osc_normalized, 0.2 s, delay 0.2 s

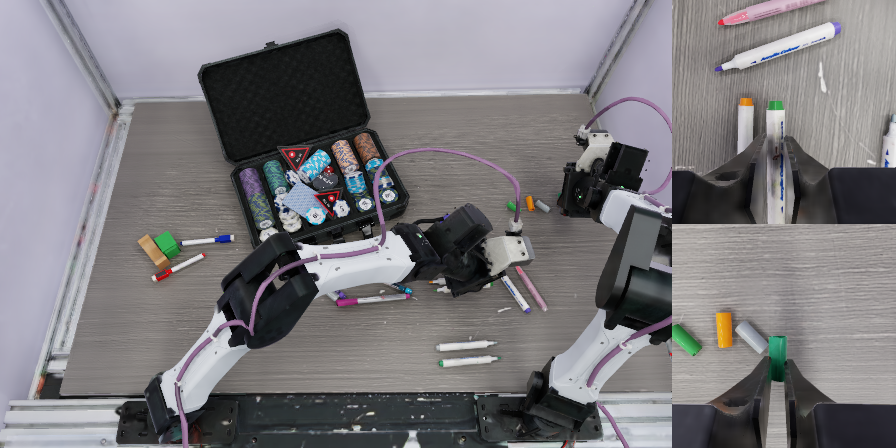R 407 -426 52, 70 1 -72, -2 -100 -4, 11. L 234 -229 51, 9 -71 -70, -99 -11 0, 12. Camera -159 8 951, 50 2 -86, -1 -100 -3

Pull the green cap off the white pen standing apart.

[0.010, -0.015, -0.039, -0.004, 0.001, 0.003, 1.00, 0.000, -0.002, -0.031, -0.002, 0.004, -0.005, 0.99]
